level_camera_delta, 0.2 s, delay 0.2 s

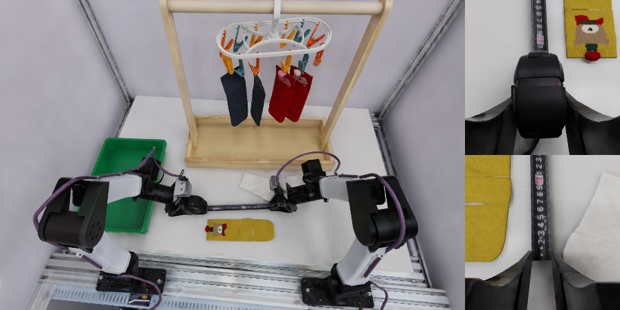R 132 867 366, -85 52 1, 1 -1 100, 21. L -151 850 359, 86 51 -2, -1 -1 -100, 44. Camera 889, -1 83 56, 100 1 0

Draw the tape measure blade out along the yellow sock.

R498498495497500502479 L500500500500500500456
